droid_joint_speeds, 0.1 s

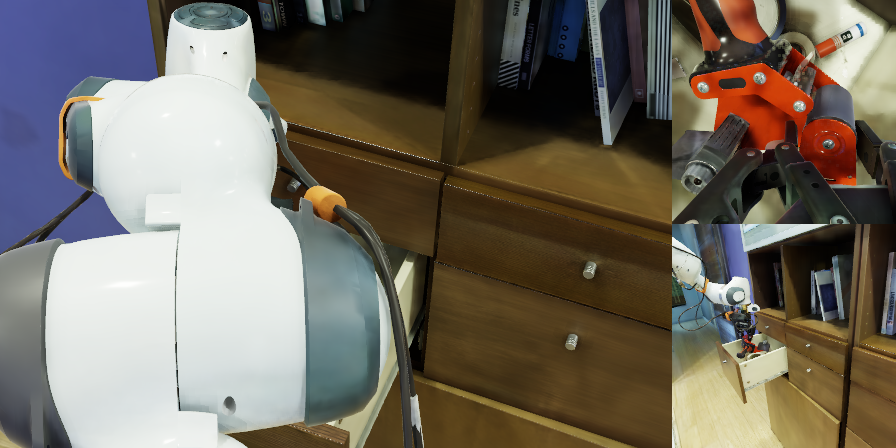R joints 16 11 8 -114 4 126 -2, 530 259 225, -4 8 -100, -43 90 9, 42. Camera -158 -144 1062, 68 24 -70, 34 -94 0

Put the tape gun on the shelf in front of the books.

[-0.02, -0.11, 0.00, -0.05, -0.02, -0.08, -0.11, 0.97]
